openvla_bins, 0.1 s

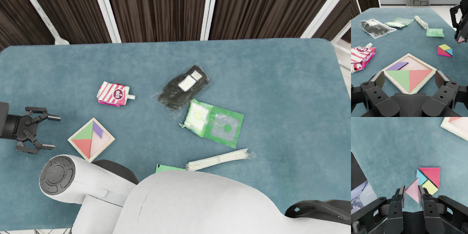R -201 220 731, 2 37 93, 29 -89 35, 22. L -384 50 785, 90 16 42, 1 93 -38, 85. Camera 833, 0 -37 -93

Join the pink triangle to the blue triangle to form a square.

128 130 132 128 128 128 0 128 128 128 128 128 128 255
